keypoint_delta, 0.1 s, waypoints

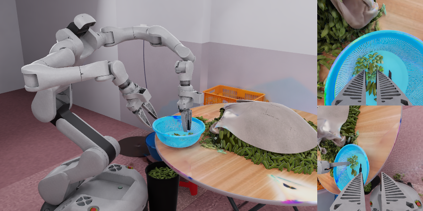R -33 642 1538, 49 84 25, -49 50 -72, 50. L 155 762 1719, 5 99 -14, -54 -9 -84, 28. Camera 825, 0 34 94, 100 0 0

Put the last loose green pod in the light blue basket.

R499501501504496503500501496 L490440560498500496502500504
